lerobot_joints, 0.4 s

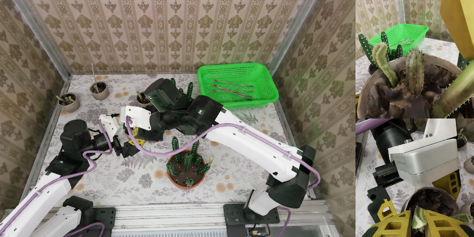R joints 57 94 100 -49 -16 -33, 205 96 315, 16 74 -66, 97 1 25, 10. L joints -18 48 29 6 42 10, 237 107 253, 47 -86 -17, -88 -48 0, 83. Camera -91 -12 840, 54 -3 -84, -3 -100 2
{"right_j1.pos": 56.7, "right_j2.pos": 93.5, "right_j3.pos": 99.6, "right_j4.pos": -48.5, "right_j5.pos": -15.9, "right_j6.pos": -33.3, "right_grip.pos": 11, "left_j1.pos": -18.2, "left_j2.pos": 48.5, "left_j3.pos": 29.1, "left_j4.pos": 5.9, "left_j5.pos": 42.2, "left_j6.pos": 9.8, "left_grip.pos": 89}

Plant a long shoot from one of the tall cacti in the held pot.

{"right_j1.pos": 56.7, "right_j2.pos": 93.7, "right_j3.pos": 98.8, "right_j4.pos": -48.1, "right_j5.pos": -15.9, "right_j6.pos": -33.3, "right_grip.pos": 7, "left_j1.pos": -18.2, "left_j2.pos": 48.5, "left_j3.pos": 29.1, "left_j4.pos": 5.9, "left_j5.pos": 42.2, "left_j6.pos": 9.8, "left_grip.pos": 78}
